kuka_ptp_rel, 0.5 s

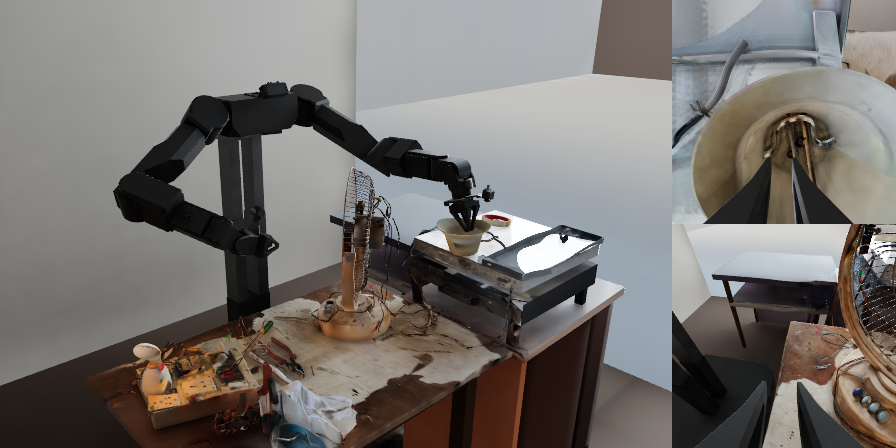R joints -41 56 61 -85 -23 69 -24, 327 -187 223, -18 92 -34, 98 19 0, 24. L joints 68 -12 -33 33 35 8 -76, 697 246 273, 32 0 -95, 1 -100 0, 16. Camera 1717 -1164 904, -70 62 -34, 66 75 0

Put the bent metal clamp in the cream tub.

R: GRIP(23.8)
L: PTP_REL {A1 -1.33, A2 -8.47, A3 -7.14, A4 23.63, A5 7.00, A6 11.95, A7 -12.61}
L: GRIP(17.2)
